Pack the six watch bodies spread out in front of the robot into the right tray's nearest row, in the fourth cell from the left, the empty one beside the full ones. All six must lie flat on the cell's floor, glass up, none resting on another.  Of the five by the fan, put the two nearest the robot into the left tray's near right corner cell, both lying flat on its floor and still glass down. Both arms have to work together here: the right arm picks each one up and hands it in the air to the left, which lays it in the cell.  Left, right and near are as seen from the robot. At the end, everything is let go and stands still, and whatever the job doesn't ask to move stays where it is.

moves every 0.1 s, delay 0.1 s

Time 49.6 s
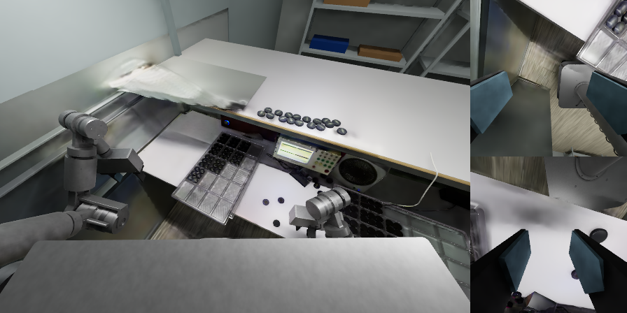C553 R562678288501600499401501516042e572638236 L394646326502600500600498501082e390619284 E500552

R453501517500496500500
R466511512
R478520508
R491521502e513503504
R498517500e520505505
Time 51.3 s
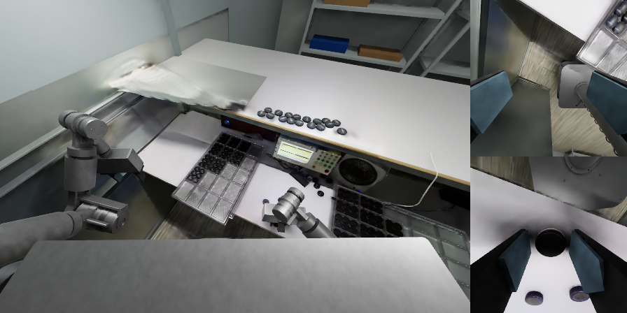C553 R544693296501600499401501512042e576637245 L394646326502600500600498501082e390619284 E500552

R500500500500499500480
R500500500500500500491
R500500500500500500494
R500500500500500500495
R500500500500500500495
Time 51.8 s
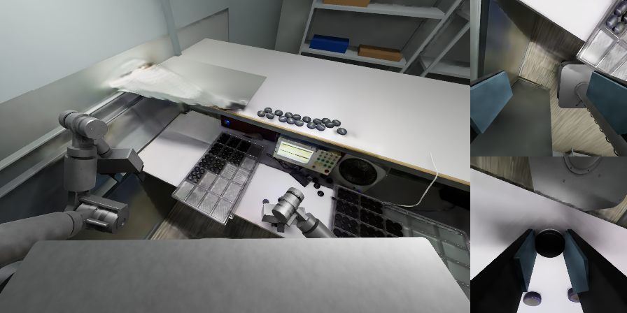C553 R543693296501600499401501511028e576637245 L394646326502600500600498501082e390619284 E500552

R500500500500500500504
hold
hold
hold
R500492500500500500506
R501485500
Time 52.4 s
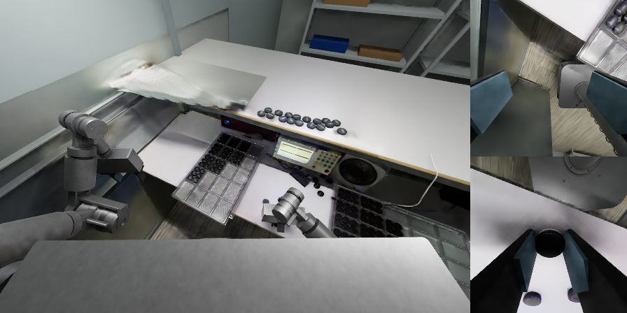C553 R543692296501600499401501511028e577637246 L394646326502600500600498501082e390619284 E500552

R506476498
R512467495e510500509
R526475490501502500500e522503502
R540486486501503500500
R552494478500504500500
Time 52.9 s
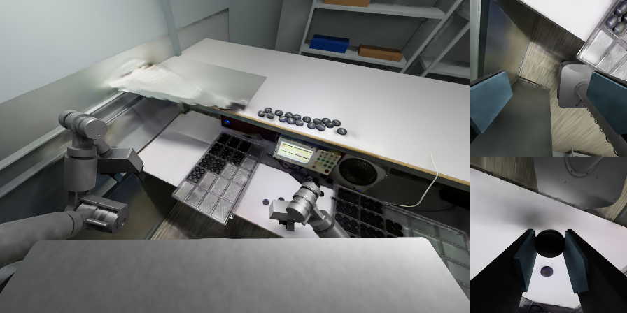C553 R551679293500600501401500512028e582638246 L394646326502600500600498501082e390619284 E500552

R559498475500505500500
R562499474500505499500
R561499474500504499500
R563499473499504500500e528499462
R563499474499505500500e523497461
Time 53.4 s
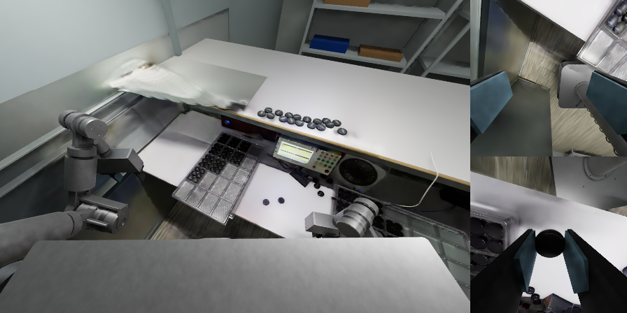C553 R583678280501600501402501520028e601640231 L394646326502600500600498501082e390619284 E500552

R561499473500506500500
R563498473500505500500
R563498473500504500500
R562498473500505499500e506495473
R559499473500506500500
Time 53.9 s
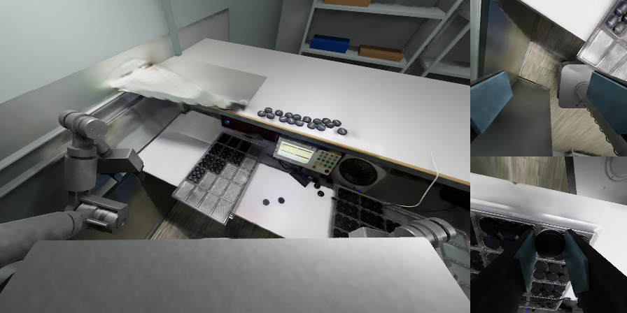C553 R616677266500600500404500527028e613636213 L394646326502600500600498501082e390619284 E500552

R561498474500505500500
R564498473500505499500
R562498474499504499500
R563497473499505500500e521487489
R563497474500505500500e519488492
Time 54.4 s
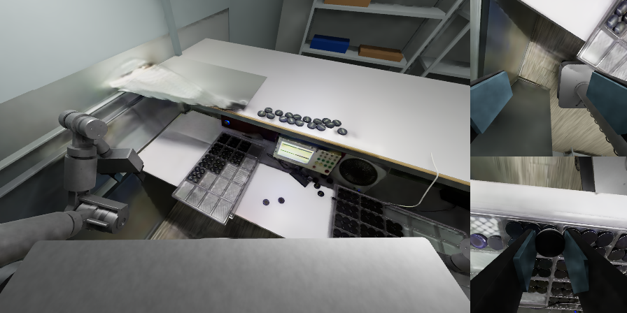C553 R649676252500600499407500536028e625628200 L394646326502600500600498501082e390619284 E500552

R561498475500506500500
R561497474500505499500
R550501479500504499500
R539505483500503500500
R522515491
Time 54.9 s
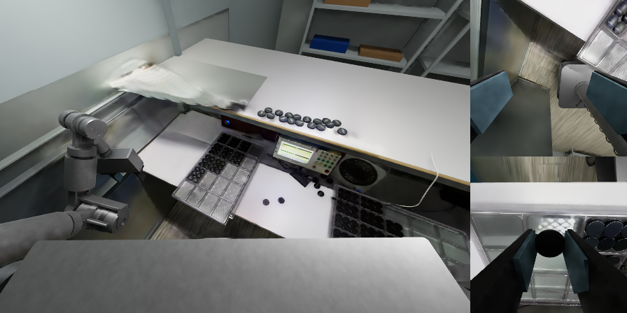C553 R679676240500600500410500543028e636621197 L394646326502600500600498501082e390619284 E500552

R509524496
R501522498
R499515499
R500508500
R500502500
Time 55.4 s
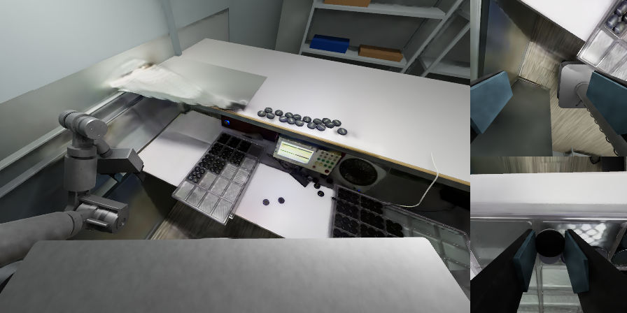C553 R683685238500600500410500544028e636621197 L394646326502600500600498501082e390619284 E500552

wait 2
R499501500
R498502500
R498502499
R499503499
R499502500500501500514
R499500500500501500508
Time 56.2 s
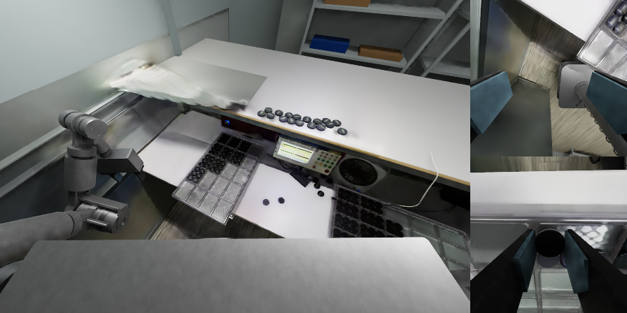C553 R683686238500600500410500544032e635622197 L394646326502600500600498501082e390619284 E500552

hold
hold
hold
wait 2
R500493501500500500505
R499486501500500500505
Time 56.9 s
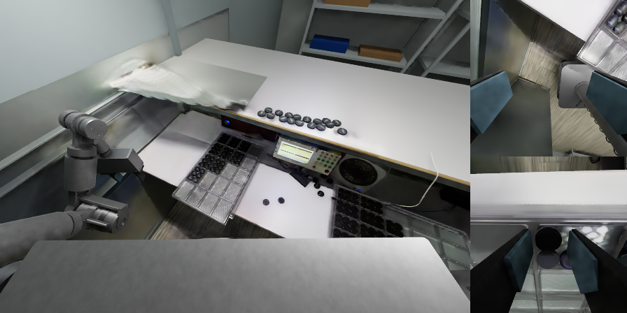C553 R682686238500600500410500544038e635622197 L394646326502600500600498501082e390619284 E500552

R492481505
R486477510500498500500
R473485519500497500500
R461494527500497499500
R451499533500496500500
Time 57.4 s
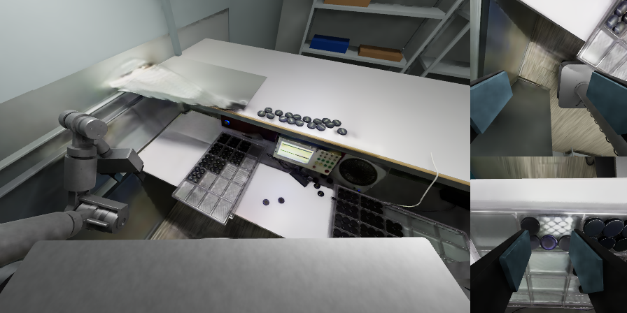C553 R674677244501600499409501543041e634623199 L394646326502600500600498501082e390619284 E500552

R447500536500495500500
R446500537501495500500
R445500537501495501500
R445500537500495501500e473521535
R445500537501495500500e469520538
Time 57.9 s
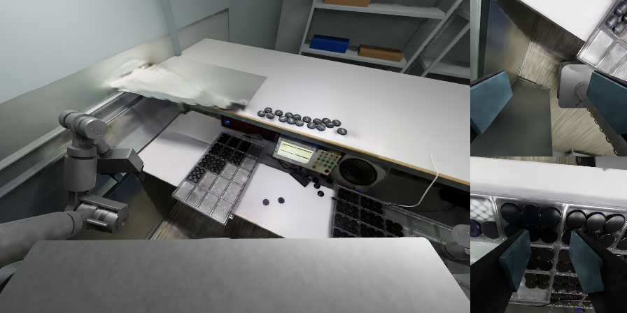C553 R646677262501600499406501535041e624632210 L394646326502600500600498501082e390619284 E500552

R445500537501496500500
R444500536500496500500
R444500538501495501500
R445500537501495501500
R445500537500495500500e460505538
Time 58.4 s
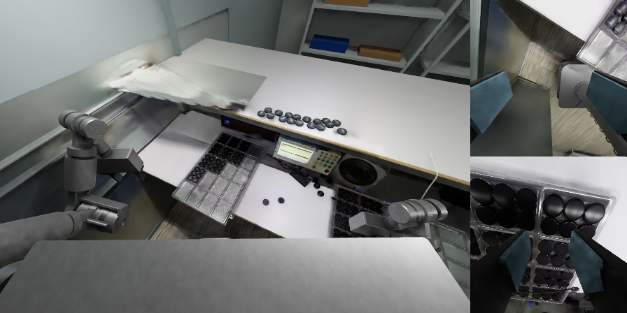C553 R616677281501600500404501528041e608639229 L394646326502600500600498501082e390619284 E500552

R445499537500495500500e458502537
R443499537501495501500
R445500535500496501500
R445499536500496500500
R445499537500495500500
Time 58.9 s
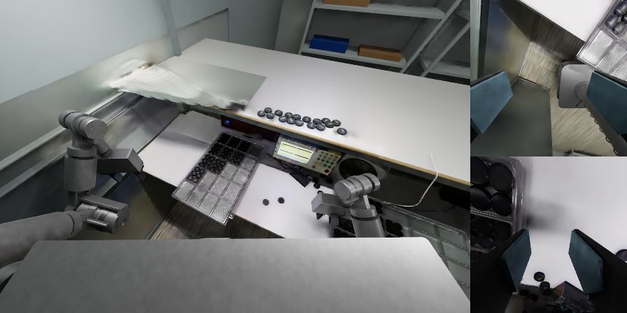C553 R588678300501600499402501520041e589639248 L394646326502600500600498501082e390619284 E500552

R445499536500495500500
R445499536500495500500
R451500532500496500500
R458501528501497500500e490485526
R472511519e502491517
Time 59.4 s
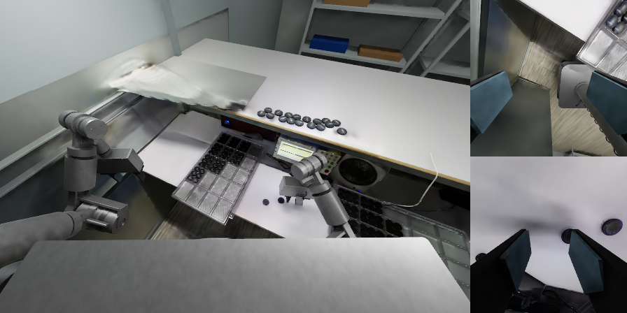C553 R559678318501600499401501513041e575632263 L394646326502600500600498501082e390619284 E500552

R485521511500498500500
R493521504
R498517501
R500509500e509501501
R500503499e509500502
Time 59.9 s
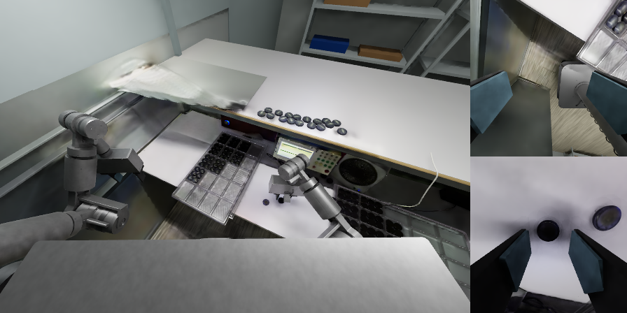C553 R553686323501600500401501511041e575630267 L394646326502600500600498501082e390619284 E500552

hold
hold
hold
R500505500
R501510501
R501512500
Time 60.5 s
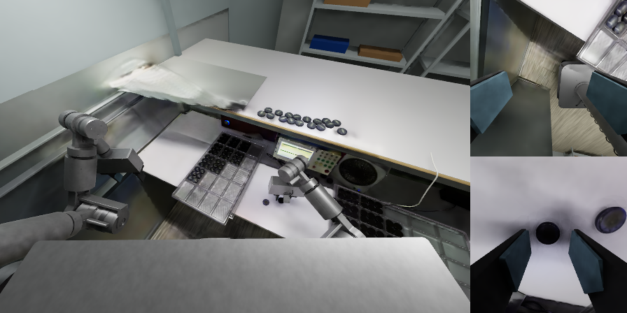C553 R553688323501600500401501511041e578630267 L394646326502600500600498501082e390619284 E500552

R501512500e511500502
R500508499e513500504
R503504500
R501502500500500500481
R500501500500500500481
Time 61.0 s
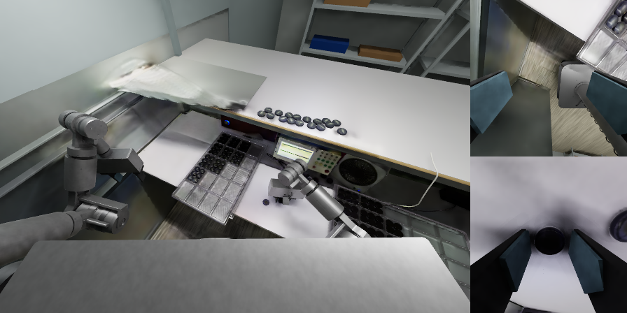C553 R554692323501600500401501511036e581630267 L394646326502600500600498501082e390619284 E500552

R500500500500500500491
R500500500500500500495
R500500500500500500495
R500500500500500500495
R500500500500500500505
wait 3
R500492500
R500484500
R506475496
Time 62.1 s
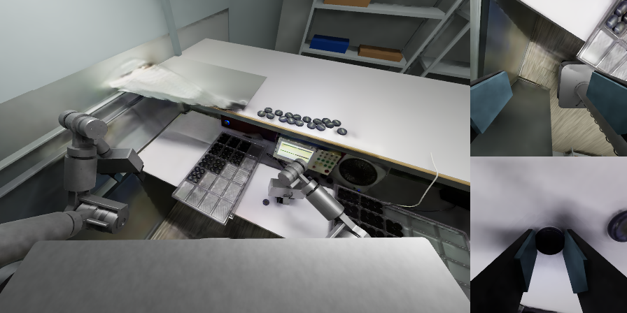C553 R554691323501600500401501511028e582630267 L394646326502600500600498501082e390619284 E500552

R512468492
R525476484500503500500e522506493
R536486477500504500500e530511484
R548495469500504500500
R553498464500504500500
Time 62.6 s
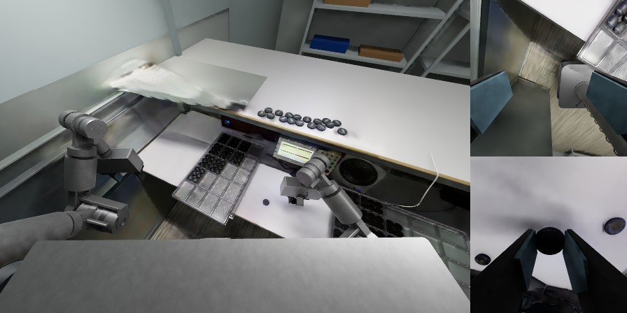C553 R566678315500600500401500515028e590633263 L394646326502600500600498501082e390619284 E500552

R557499461500505500500
R556499461500505500500
R557499461500505499500e526507457
R557499461500505499500e523504457
R556499462500506500500
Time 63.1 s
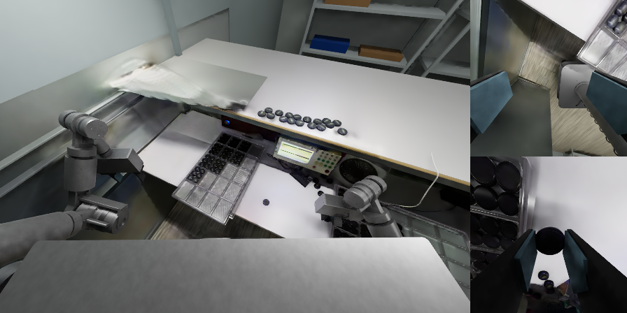C553 R596677295501600501403501523028e608638243 L394646326502600500600498501082e390619284 E500552

R556499462500505500500
R557498461499505500500
R557498460499505500500e520492458
R558498461500505499500e516490458
R555499462500505499500
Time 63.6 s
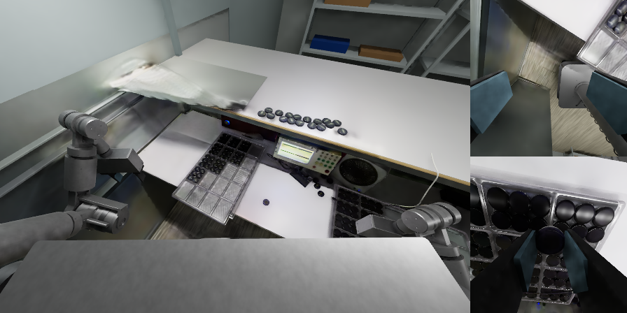C553 R626676274500600499405500532028e622634220 L394646326502600500600498501082e390619284 E500552

R557498460500506500500
R557498460499506500500
R556498460499505499500
R556497461500505499500e511485475
R544501469500504500500e506490485
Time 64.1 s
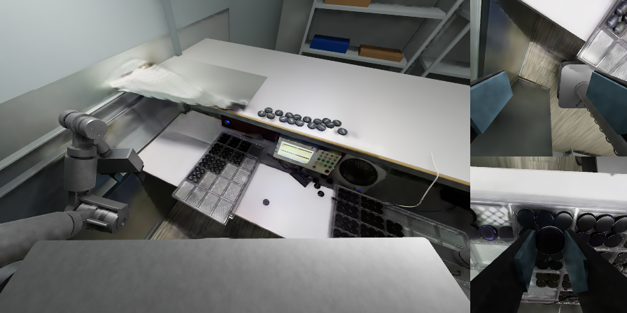C553 R656675254500600500408500540028e631626201 L394646326502600500600498501082e390619284 E500552

R535506476500504500500
R520516486
R508525493
R501522497
R499516499
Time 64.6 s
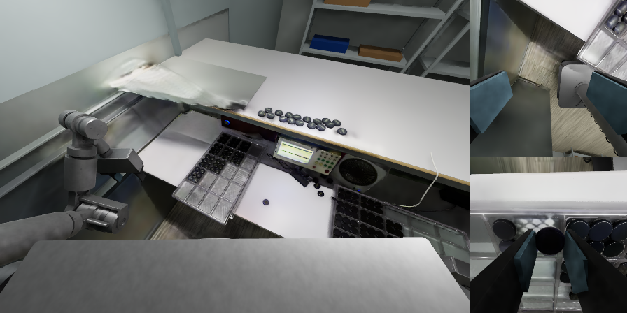C553 R669682245501600500410500544028e632623196 L394646326502600500600498501082e390619284 E500552

R500507500
R500502500
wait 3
R500501500
R500503499
R500502500500500500514
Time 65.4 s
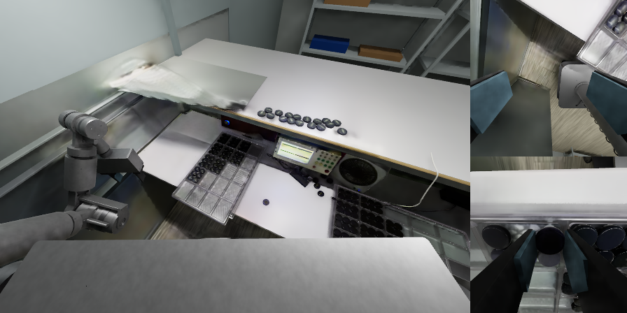C553 R669686245500600500410500544028e630624196 L394646326502600500600498501082e390619284 E500552

R500501500500500500508
hold
hold
hold
hold
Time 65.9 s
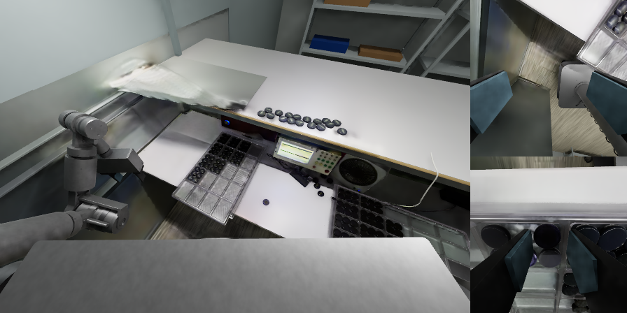C553 R669686245501600500410501544036e630624196 L394646326502600500600498501082e390619284 E500552

hold
R499493500500500500506
R499486500500500500506
R492480505
R485476509500498500500
R472485517500496500500
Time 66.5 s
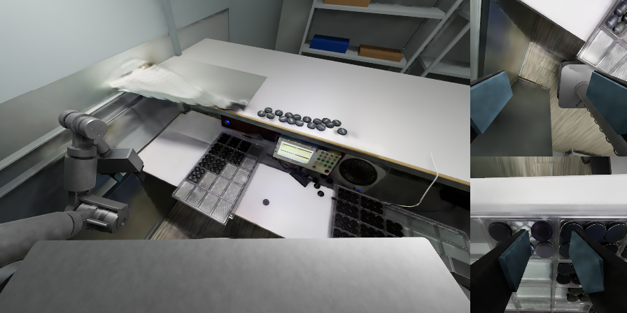C553 R666680246500600500410500544042e630624197 L394646326502600500600498501082e390619284 E500552

R461494524500495500500
R449499529500493501500
R445499532500492500500
R443500533501492500500
R443500533501493500500e472521534
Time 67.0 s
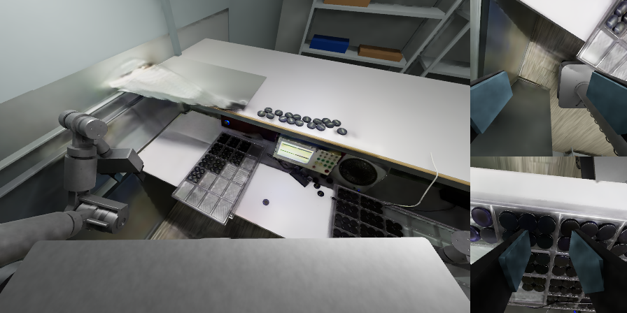C553 R643677260501600499406501533042e625630206 L394646326502600500600498501082e390619284 E500552

R442500533500493501500e468521538
R441500535501492501500
R442500534501492500500
R442500533500492500500
R443499533500492501500e459508538
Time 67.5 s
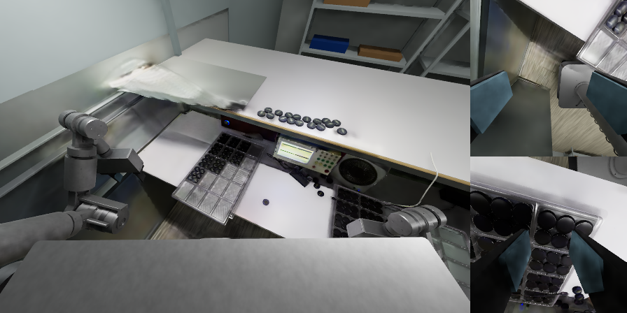C553 R612677277501600500402501520042e610638224 L394646326502600500600498501082e390619284 E500552

R443499533501493501500e455505536
R441499533501493501500
R442499533500492500500
R442500533500492500500
R442499533500493500500
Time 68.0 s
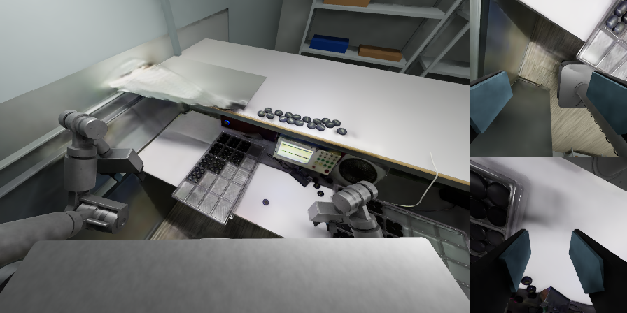C553 R582677293501600499400501506042e590639243 L394646326502600500600498501082e390619284 E500552

R443499532500493500500
R443499532500492500500
R443499532500492500500
R443498532501493501500
R451499528501494501500e485480532
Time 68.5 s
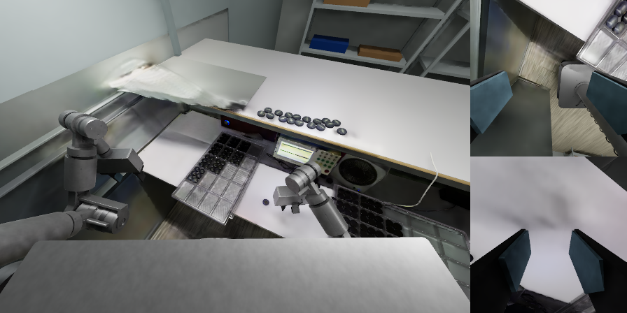C553 R552678311501600499400501493042e574633259 L394646326502600500600498501082e390619284 E500552

R456501525500494500500e489479532
R473511518500496499500
R481519511
R492520504
R499517501e512500506
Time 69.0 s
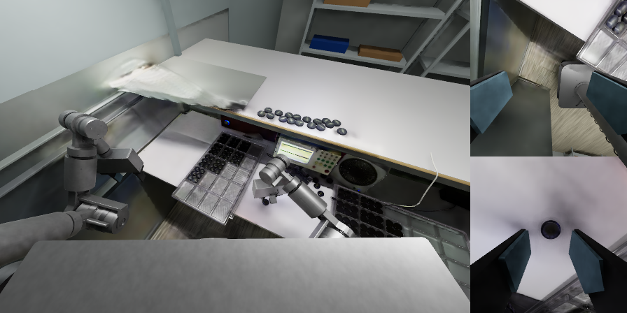C553 R535683320501600500401501486042e568626269 L394646326502600500600498501082e390619284 E500552

R500510500e512500506
R504503502
hold
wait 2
R500505500
R500510499
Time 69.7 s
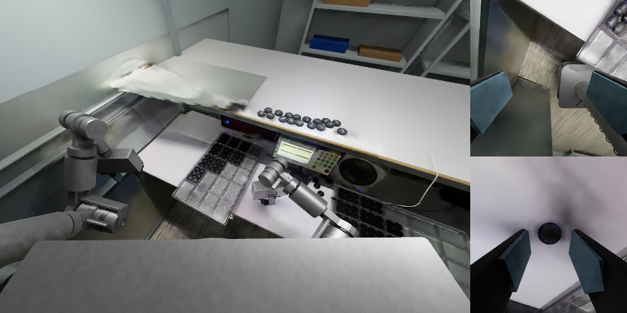C553 R534687321501600500401501486042e571626271 L394646326502600500600498501082e390619284 E500552

R501512499
R501513499e510499505
R501509500e512498508
R503504501
R501501501500499499480
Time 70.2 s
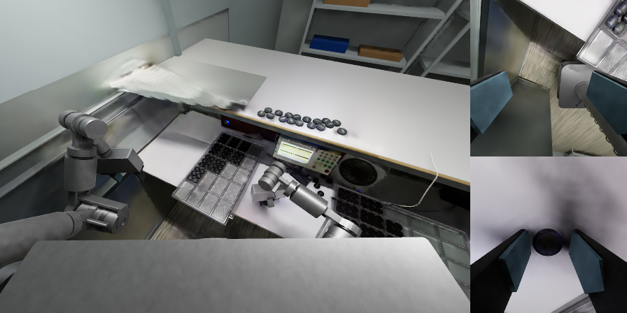C553 R534692320501600500401500485042e573626272 L394646326502600500600498501082e390619284 E500552

R500501500500499500480
R500500500500500500491
R500500500500500500494
R500500500500500500494
R500500500500500500494
R500500500500500500504
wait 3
R500492500500500500506
R500485500
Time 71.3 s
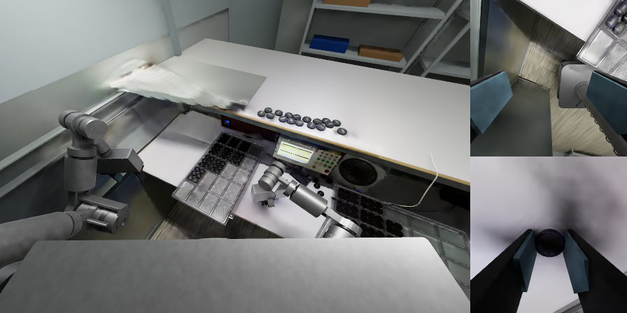C553 R535692321501600500401501485028e574626272 L394646326502600500600498501082e390619284 E500552

R505476497500501500500
R511468494e516500505
R524475487501503500500e527507498
R537485482501505500500
R548495473500506500500
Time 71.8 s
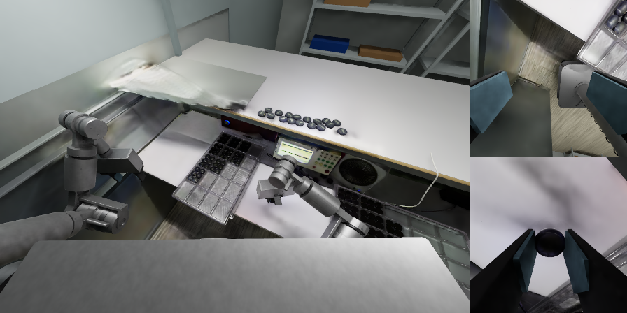C553 R541679317501600501401501488028e581627272 L394646326502600500600498501082e390619284 E500552

R555498470500507500500
R558500467499507500500
R559500467500507500500
R559500467500508500500
R559500467500508500500e529509456
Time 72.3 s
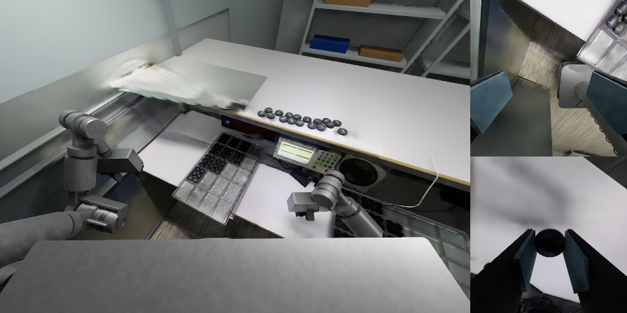C553 R570678301500600501400500501028e601635255 L394646326502600500600498501082e390619284 E500552

R559499467500507500500e526506454
R557499466499507500500
R559499466499507499500
R558499467500507500500
R558499467500507500500e522492453
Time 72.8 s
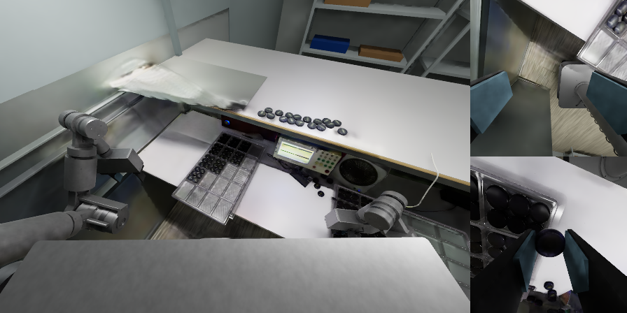C553 R602677283500600500401501514028e619636232 L394646326502600500600498501082e390619284 E500552

R559498466500508499500e517490454
R557499466500508500500
R559498466499507500500
R559498466499508499500
R559498466500508499500e510483465
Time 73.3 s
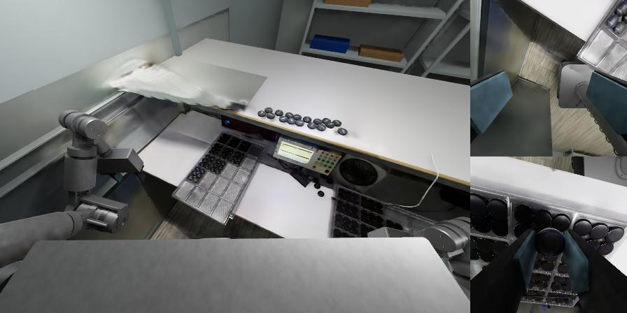C553 R632676266500600500404500526028e631628208 L394646326502600500600498501082e390619284 E500552

R559498465499507500500e508484470
R556499468500507500500
R556498468500507499500
R556498467499508500500
R544503475499506500500
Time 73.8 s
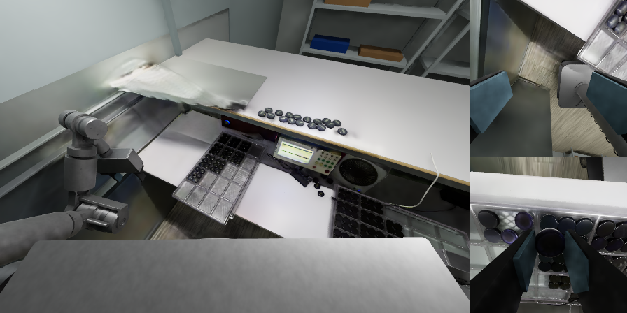C553 R663675249500600500408500539028e636619194 L394646326502600500600498501082e390619284 E500552

R535507480500505499500
R518517489
R506525496
R501522499
R500515499
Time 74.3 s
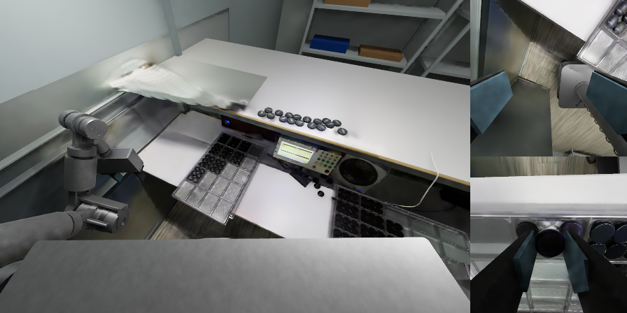C553 R676683241501600499410501544028e638616192 L394646326502600500600498501082e390619284 E500552

R500508500
R499502500
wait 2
R501501499
R501501499
R500501499
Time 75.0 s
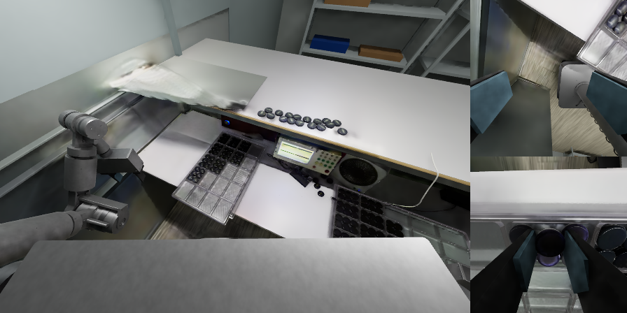C553 R676686241501600499410501544028e637617192 L394646326502600500600498501082e390619284 E500552

R500501498
R500501499500500500514
R500501500500500500508
hold
hold
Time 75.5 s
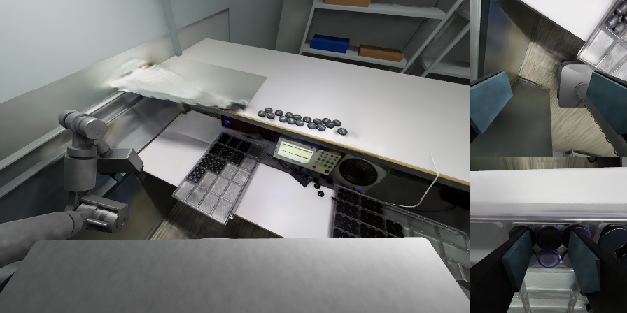C553 R676686241501600500410501544038e636618192 L394646326502600500600498501082e390619284 E500552

hold
hold
hold
R500494500500500500515
R500489500500500500515
R500479500500500500506
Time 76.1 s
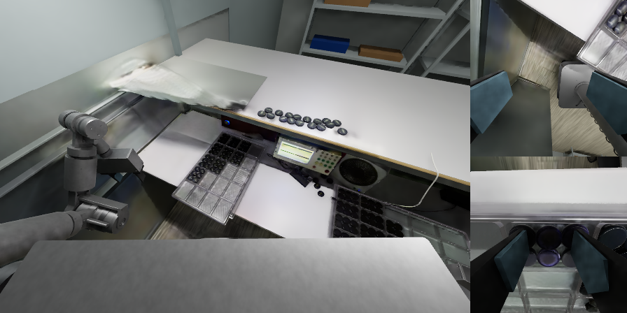C553 R676685241501600500410500544049e637617192 L394646326502600500600498501082e390619284 E500552

R500470500
R501475500
R502484501
R501493500
R501498500
